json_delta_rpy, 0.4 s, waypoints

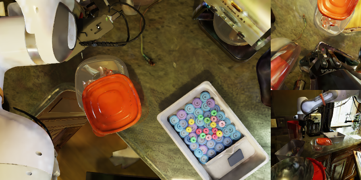R 666 73 140, -2 1 -100, -61 79 2, 23. Camera 468 -213 999, 5 16 -99, 6 -99 -16

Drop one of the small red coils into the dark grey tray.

{"arm": {"position": {"x": -117.5, "y": -136.0, "z": 1.1}, "rotation": {"roll": -0.3, "pitch": -0.9, "yaw": 10.2}, "grip": 0.27}}
